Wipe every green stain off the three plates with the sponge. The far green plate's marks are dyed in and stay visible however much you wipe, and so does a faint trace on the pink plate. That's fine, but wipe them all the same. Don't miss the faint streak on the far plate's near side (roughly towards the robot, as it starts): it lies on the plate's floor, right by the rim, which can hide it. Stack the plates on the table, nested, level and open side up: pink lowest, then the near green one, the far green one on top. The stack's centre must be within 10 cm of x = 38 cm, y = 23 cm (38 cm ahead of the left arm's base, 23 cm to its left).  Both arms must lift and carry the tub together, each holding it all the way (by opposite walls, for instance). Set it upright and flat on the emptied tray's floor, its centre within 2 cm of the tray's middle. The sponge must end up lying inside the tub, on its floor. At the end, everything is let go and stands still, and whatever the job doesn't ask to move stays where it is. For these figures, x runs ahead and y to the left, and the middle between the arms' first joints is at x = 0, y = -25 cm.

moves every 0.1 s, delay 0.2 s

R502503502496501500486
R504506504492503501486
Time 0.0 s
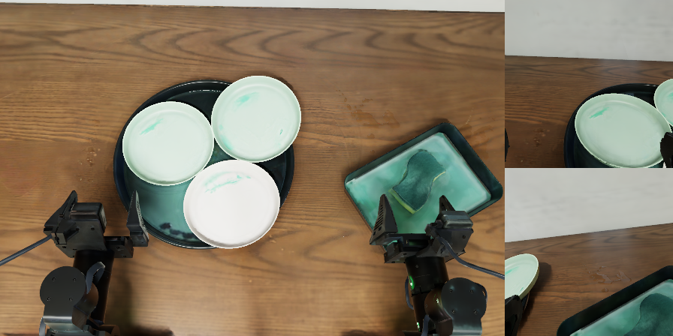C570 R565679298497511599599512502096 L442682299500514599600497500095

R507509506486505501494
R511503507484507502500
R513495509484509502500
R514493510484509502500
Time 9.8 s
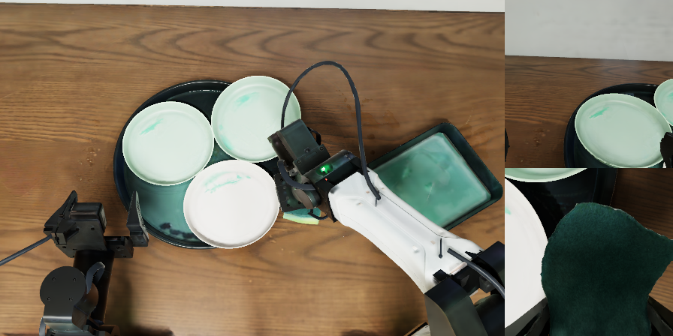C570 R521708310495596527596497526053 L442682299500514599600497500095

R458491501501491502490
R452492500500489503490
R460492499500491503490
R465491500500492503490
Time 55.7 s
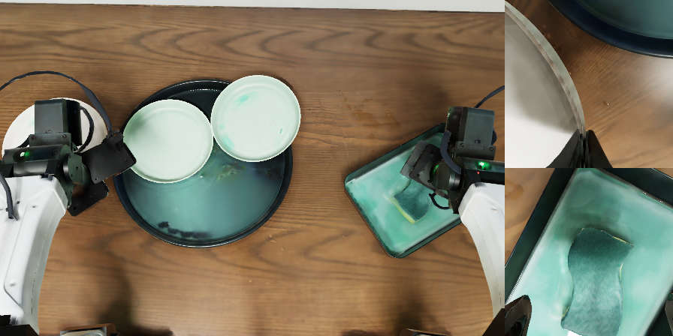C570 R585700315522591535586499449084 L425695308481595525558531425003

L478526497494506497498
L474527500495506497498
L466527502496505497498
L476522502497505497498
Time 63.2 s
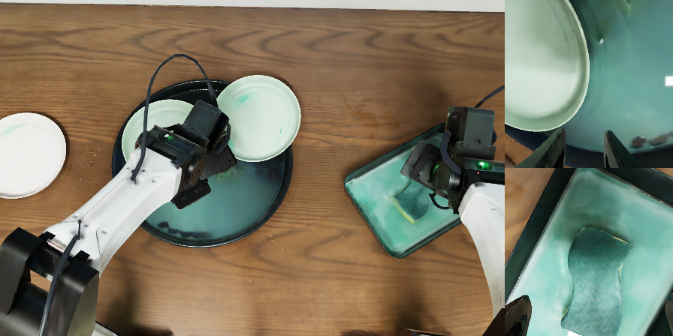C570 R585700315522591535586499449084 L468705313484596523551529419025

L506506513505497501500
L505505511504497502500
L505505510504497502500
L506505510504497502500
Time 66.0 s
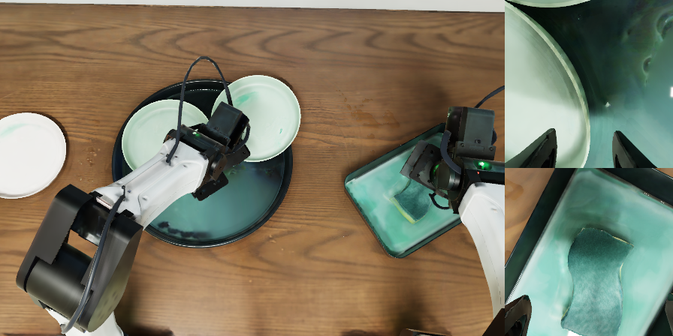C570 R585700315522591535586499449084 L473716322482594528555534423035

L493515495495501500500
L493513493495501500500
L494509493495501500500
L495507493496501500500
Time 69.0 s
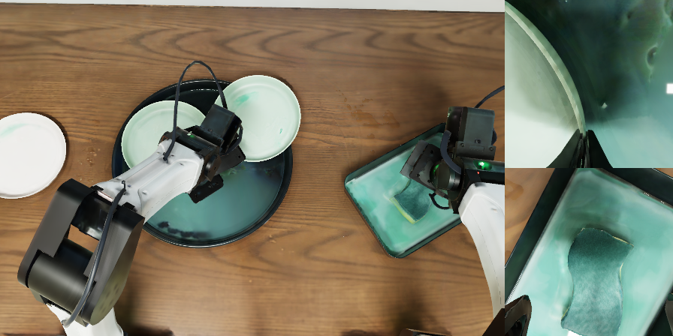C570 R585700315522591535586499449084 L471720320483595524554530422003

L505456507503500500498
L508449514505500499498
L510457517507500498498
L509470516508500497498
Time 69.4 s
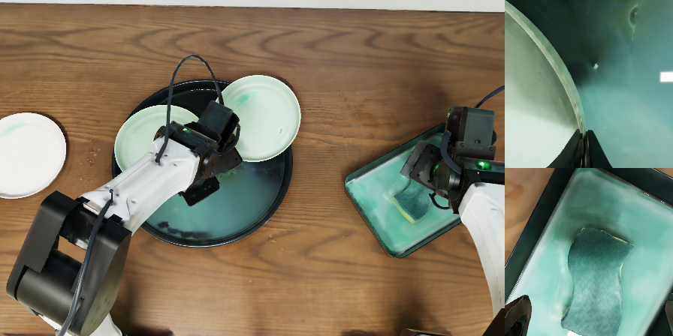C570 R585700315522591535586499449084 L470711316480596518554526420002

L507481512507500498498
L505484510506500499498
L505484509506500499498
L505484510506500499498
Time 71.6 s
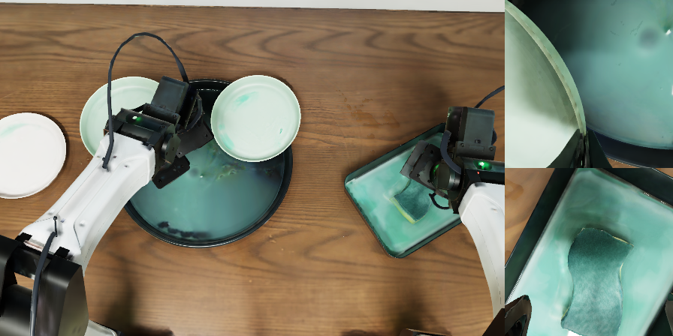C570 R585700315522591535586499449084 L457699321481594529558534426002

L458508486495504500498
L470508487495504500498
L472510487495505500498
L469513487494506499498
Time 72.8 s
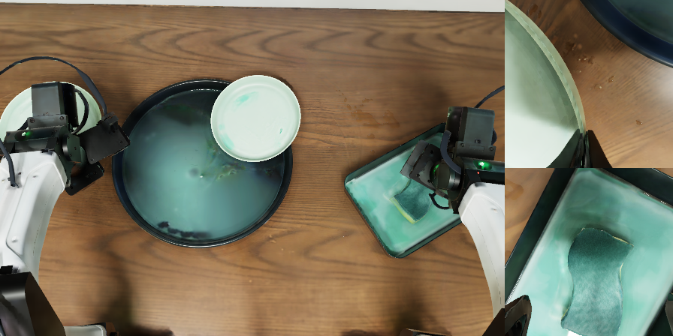C570 R585700315522591535586499449084 L421698317478593528557536426002

L465522486495505497498
L478522487494506496498
L481528486493506495498
L479531488494506495498
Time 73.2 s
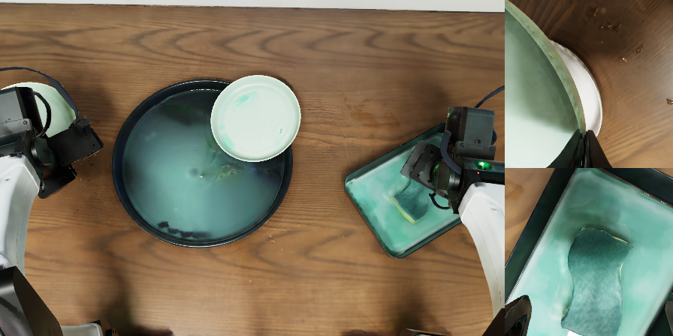C570 R585700315522591535586499449084 L409699316476593529557538427002

L474532487494505495498
L484530486493506495498
L496533489494506494498
L503535492495506494498
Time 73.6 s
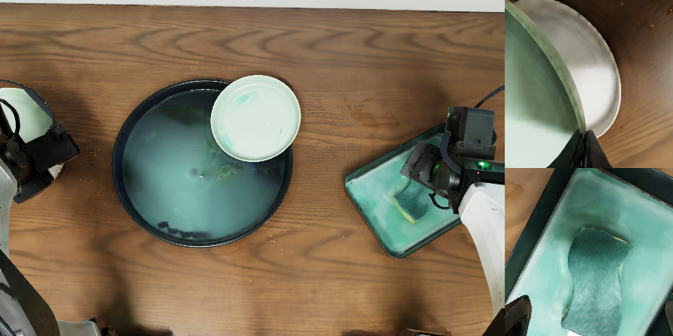C570 R585700315522591535586499449084 L399702315476593529556538426002

L505538490494504494498
L506537488493503493498
L506533488494503494498
L506530489495503494498
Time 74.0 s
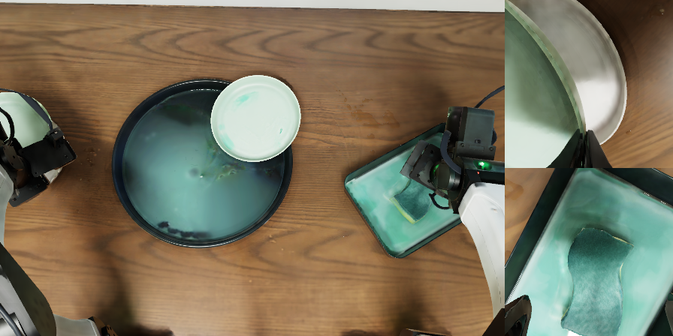C570 R585700315522591535586499449084 L397707315476593529554537424002

L507530489495502494498
L506530489495502494498
L507530488495502494498
L507528487495502493498
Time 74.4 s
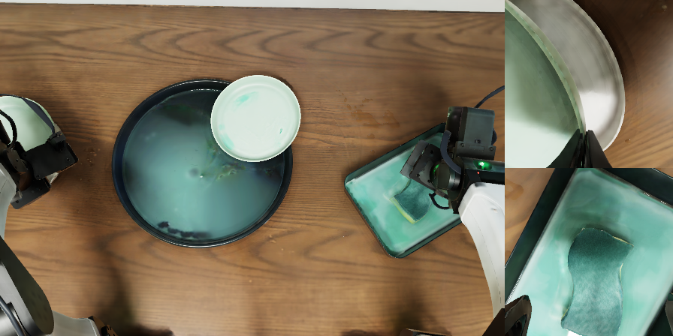C570 R585700315522591535586499449084 L396710315476593529553538424002

L508525487494502493498
L508522488495502494498
L508521489495502494498
L508520489495502494498
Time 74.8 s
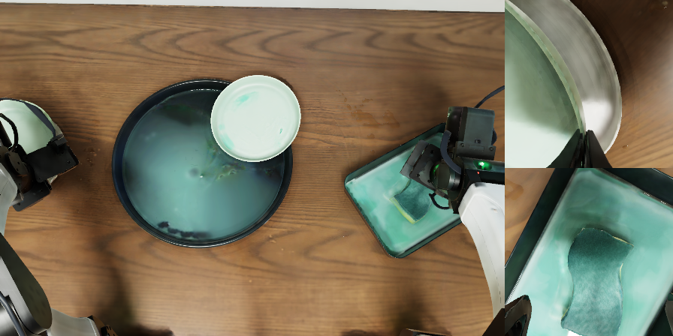C570 R585700315522591535586499449084 L396713315476593529554537424002

L508520489495502494498
L507516491496502495498
L505509495498502497498
L502504498
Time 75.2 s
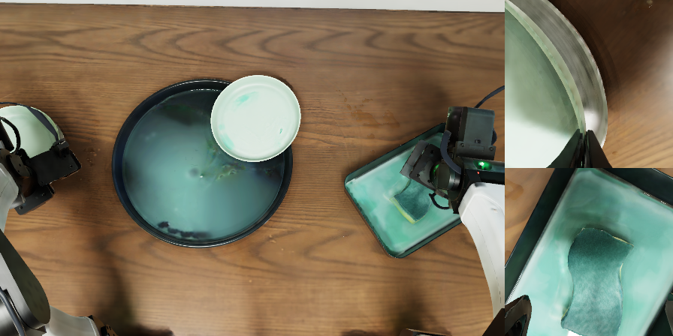C570 R585700315522591535586499449084 L397716313480594526554533423002

L501502499
hold
hold
hold
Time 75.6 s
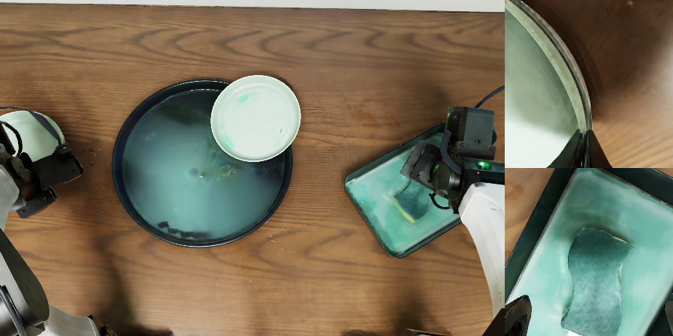C570 R585700315522591535586499449084 L398718312482595525554531421002

hold
L500500500500500500523
L500500500500499500523
L500500500500500500515
hold
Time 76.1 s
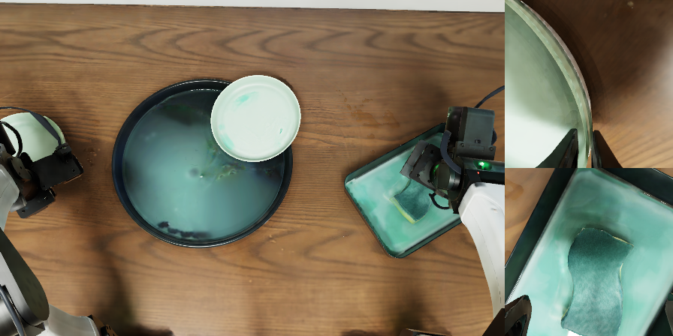C570 R585700315522591535586499449084 L398718312482595525554531421024

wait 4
L500495499501500501500
L500490499503500502500
L501482498504500502500
L501472498505500503500
L502462498504500502500
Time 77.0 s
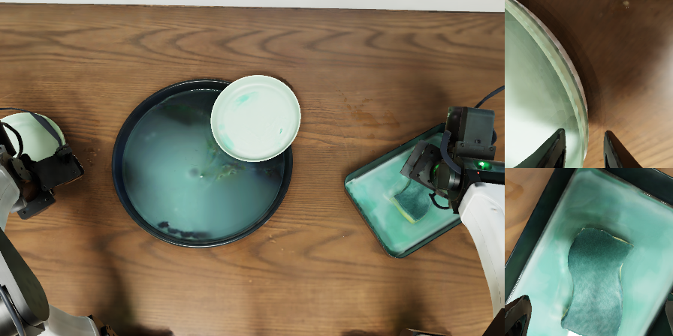C570 R585700315522591535586499449084 L398718312482595525554531421025

L502458497501500501500
L513459505503501500500
L522458516507503501500
L525465516508503501500
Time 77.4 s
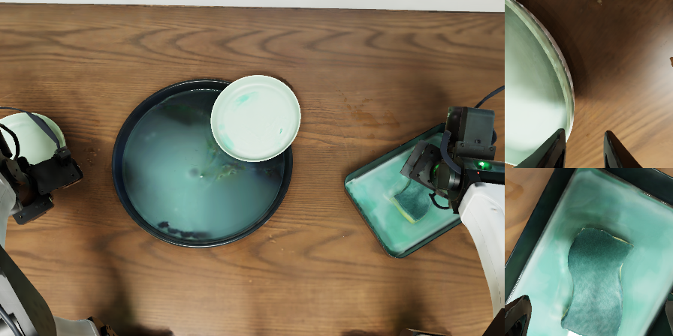C570 R585700315522591535586499449084 L400710308483596522554528421025

L531473516507503500500
L535479514507502500500
L542483513506502499500
L531486508505500499500
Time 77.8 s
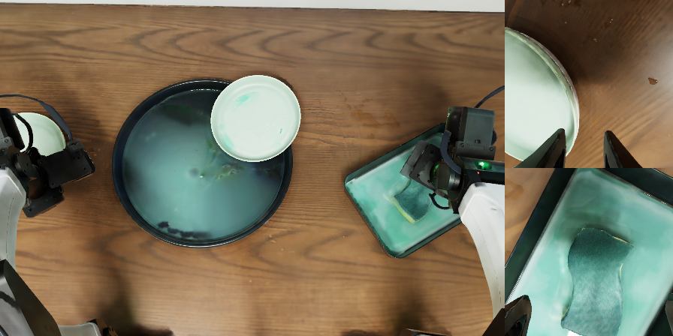C570 R585700315522591535586499449084 L411704311486595527549531418025

L531491503503498499500
L535493500502499499500
L542493501503500499500
L530493500503499499500
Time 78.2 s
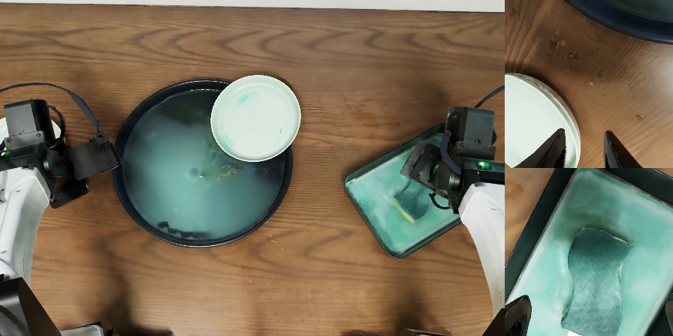C570 R585700315522591535586499449084 L421702314488594531546533417025

L529493501503498499500
L533494502503498500500
L541493503503500499500
L529494501503498499500
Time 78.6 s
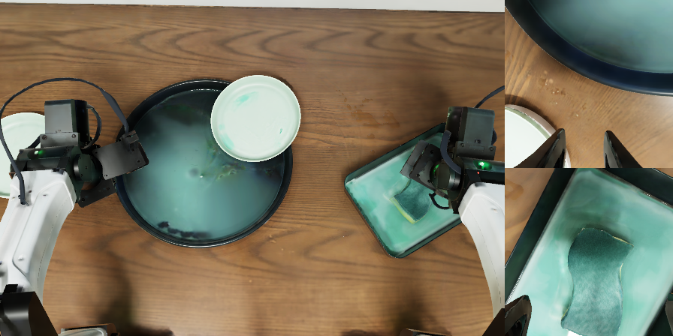C570 R585700315522591535586499449084 L433702315491594532544533416025

L528494502503498499500
L532494504503499500500
L540494506504500499500
L529494506504498499500
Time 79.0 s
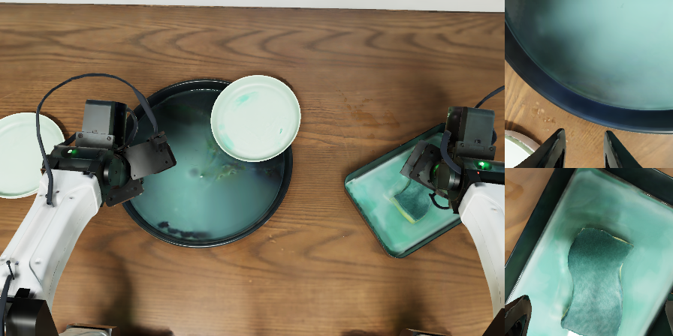C570 R585700315522591535586499449084 L447702315494594534540533415025

L529493509504498499500
L533492512505498499500
L542491514505500499500
L532489514506499499500
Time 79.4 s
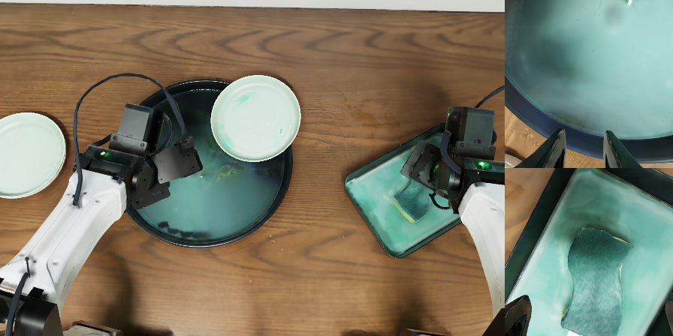C570 R585700315522591535586499449084 L457703315497594533539532413025

L532488515506498498500
L536489515506499498500
L544489516507500497500
L534489513506499498500
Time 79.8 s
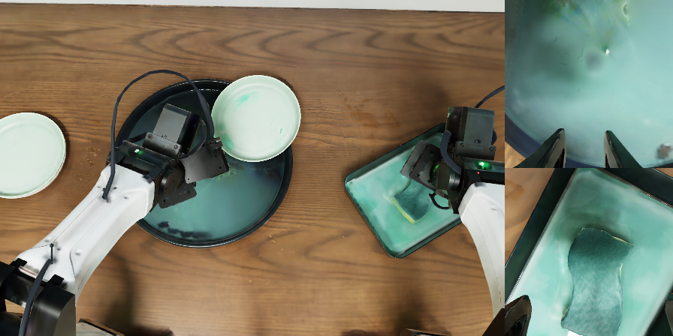C570 R585700315522591535586499449084 L468704316499594534536532412025

L533489513506499498500
L537490514506499498500
L545491515506501497500
L535490513506500498500
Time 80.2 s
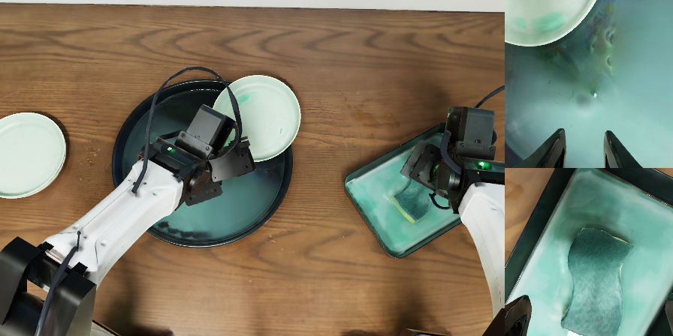C570 R585700315522591535586499449084 L480705317502593536534533412025

L535490513506499497500
L538490514506500497500
L542490514506500497500
L535490512505500498500
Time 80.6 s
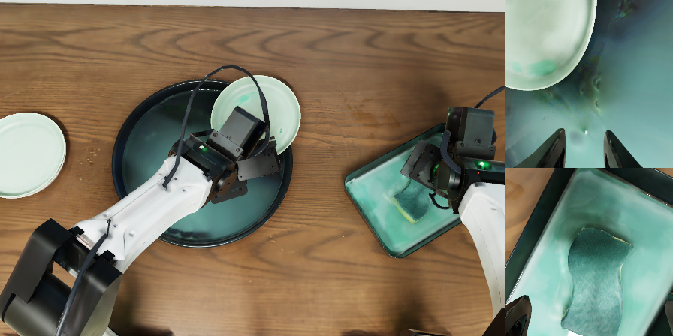C570 R585700315522591535586499449084 L491706319505593537531534411025

L527494513505499498500
L521497514505498498500
L518499513505499498500
L517498512505499499500
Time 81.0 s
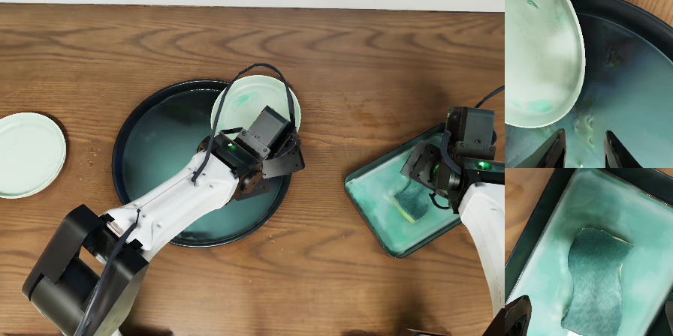C570 R585700315522591535586499449084 L501707321507592538530534411025

L516495511505499499500
L515494511505499499500
L514494511504499498500
L514494512504499498500
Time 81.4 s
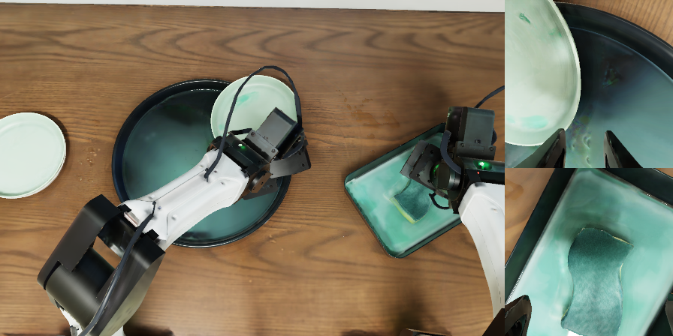C570 R585700315522591535586499449084 L504710322507592538529535411025

L515494511504499498500
L514493510504499498500
L512491508504499498500
L510490508504499498500
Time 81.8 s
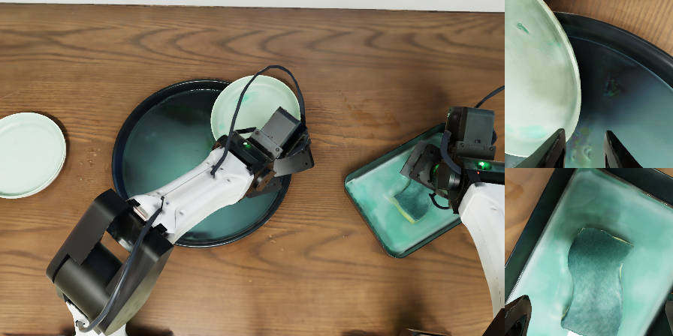C570 R585700315522591535586499449084 L505712324507592538529535411025

L510489507504499498500
L510489507504499498500
L510489507504499498500
L507492506504499499500
L503495504
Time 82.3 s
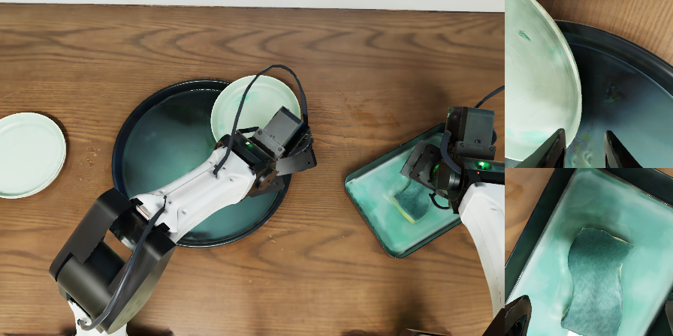C570 R585700315522591535586499449084 L507711325509591540530536412025

L500498502
hold
hold
hold
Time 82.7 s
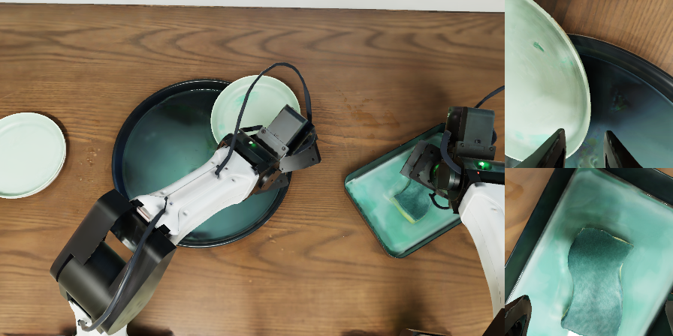C570 R585700315522591535586499449084 L508710326509590542531538413025

hold
L501508503500500500511
L502514506500500500511
L501518506499500501506
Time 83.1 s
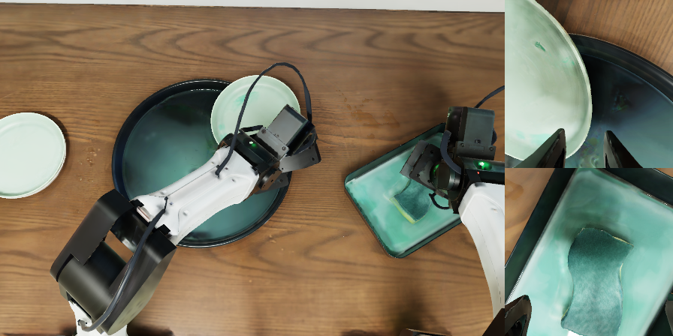C570 R585700315522591535586499449084 L508710326509590543531538413028

L500516505
L500511506
L500508506
L500508505
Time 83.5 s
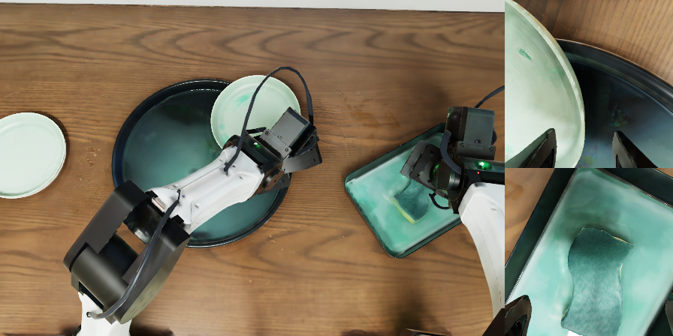C570 R585700315522591535586499449084 L509715327508590542530538413036

L499508504
L498509505
L498507505
L498505504
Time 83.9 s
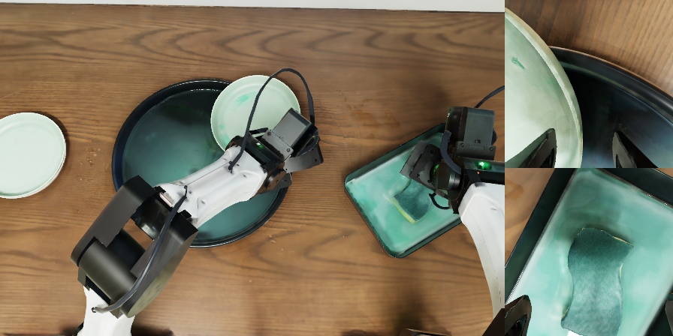C570 R585700315522591535586499449084 L510718328508590542530538413036

L497502503
L497501503
L497500503
L497500503
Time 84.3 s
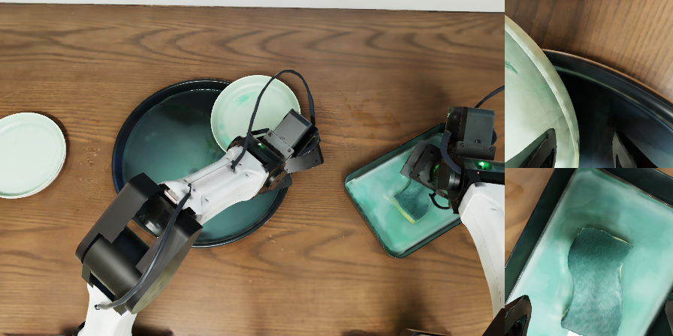C570 R585700315522591535586499449084 L511719329508590542530538413036

L497500502
L497501501
hold
hold
hold
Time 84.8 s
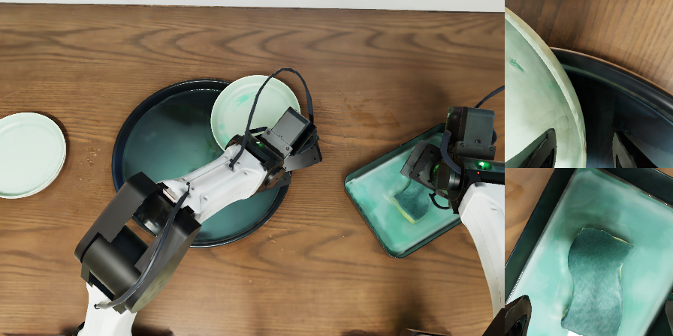C570 R585700315522591535586499449084 L510719330508590543531538413036

hold
hold
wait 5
L499501499500500501464
L499501499500500501464
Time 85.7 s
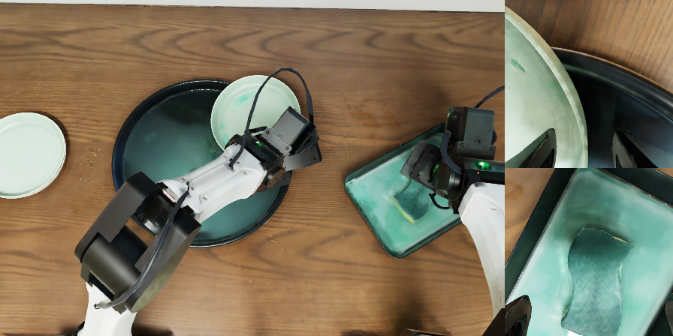C570 R585700315522591535586499449084 L510719330508590543530538413036

L500501499499500500488
L500502498
L500501498
hold
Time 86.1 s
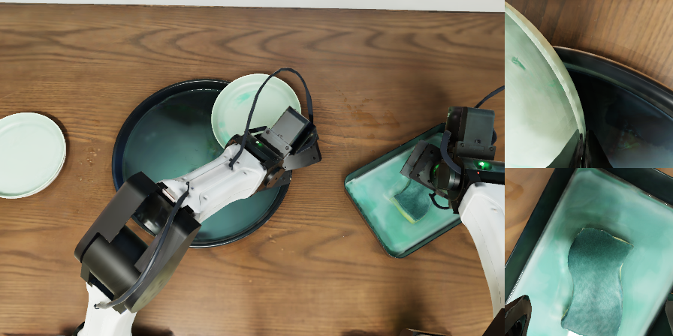C570 R585700315522591535586499449084 L510719330508590543530539413003

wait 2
L500498499500500500498
L500494499501500499498
L500487499502500498498
L500481499502500498498
L500471499
L501460500
L505448505503500497498
L510437511505500496498
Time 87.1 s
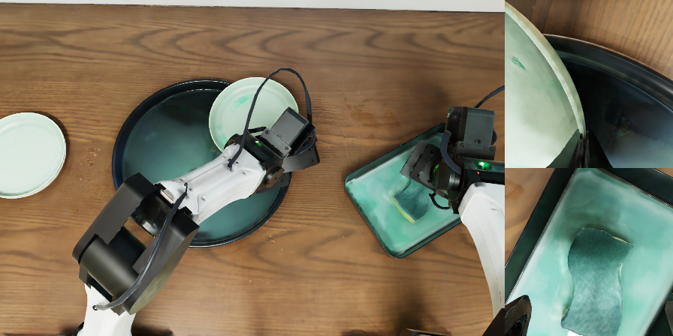C570 R585700315522591535586499449084 L508718328505592540529537412003

L512443514507500495498
L510456514508500494498
L507470510507500495498
L505476507506500496498
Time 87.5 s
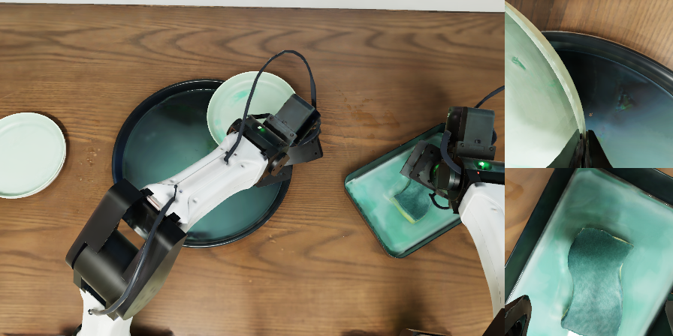C570 R585700315522591535586499449084 L508709328504593537529535411003

L505476507506500496498
L504476507506500496498
L504477507506500497498
L504482506505500497498
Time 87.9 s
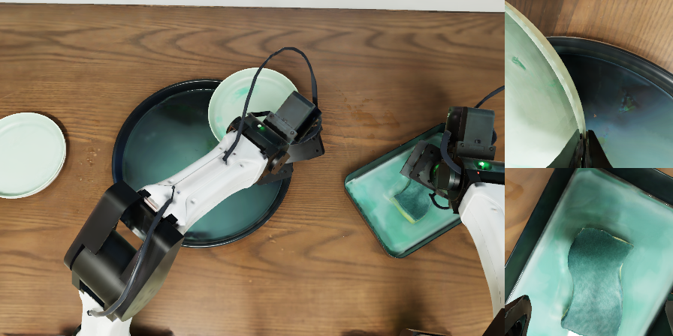C570 R585700315522591535586499449084 L509707328505592538529535411003

L503490504
L501498501
hold
hold
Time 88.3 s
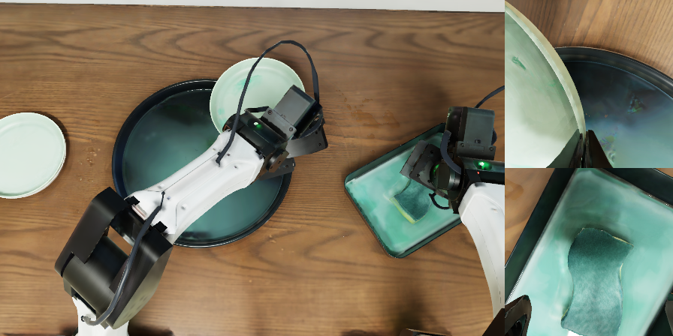C570 R585700315522591535586499449084 L510702329508590542530538412003

hold
hold
hold
L486501498499499501498
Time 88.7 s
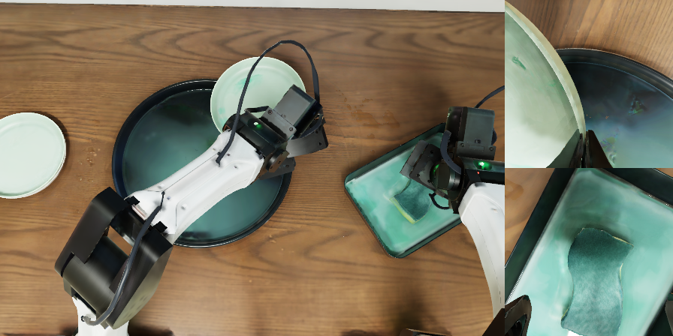C570 R585700315522591535586499449084 L510702330509590542530538413003

L473500495498499502498
L460500492498498503498
L454502488497498503498
L454505486496499503498
L454507486495500503498
L455507486495500503498
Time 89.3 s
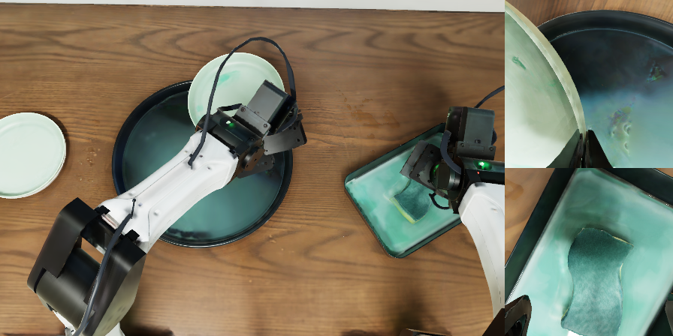C570 R585700315522591535586499449084 L498699329506590543533539414003

L456508485495500503498
L457508483494501503498
L457509483494501503498
L457510482493501503498
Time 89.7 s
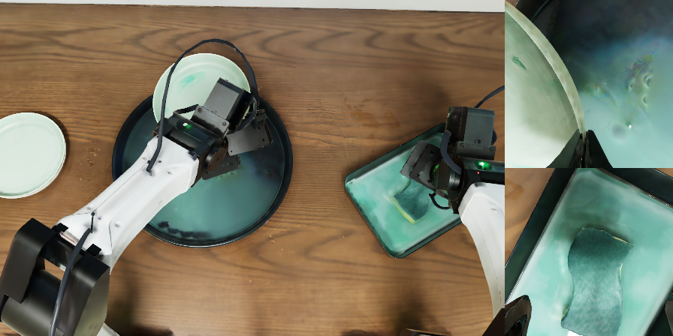C570 R585700315522591535586499449084 L481697328502590543535540415003

L457512481493501503498
L457513480493501503498
L458513480493501502498
L458513480492502502498
